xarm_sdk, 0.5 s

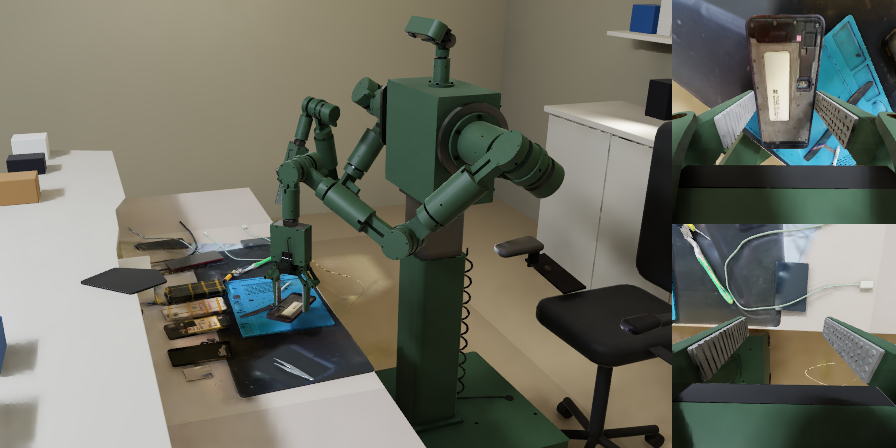R 315 -440 113, 29 0 -96, -1 -100 -1, 85. L 454 129 58, 1 0 -100, 72 -69 1, 70. Camera 901 1677 860, -32 -88 -34, -94 34 0
right.set_servo_cartesian([315.1, -439.7, 113.0, -179.6, -16.7, -0.9])
right.set_gripper_position(850)
left.set_servo_cartesian([454.3, 129.2, 57.9, 179.5, -0.4, 46.2])
left.set_gripper_position(694)

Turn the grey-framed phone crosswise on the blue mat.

left.set_servo_cartesian([421.9, 102.8, 51.8, 179.2, 0.1, 66.7])
left.set_gripper_position(591)
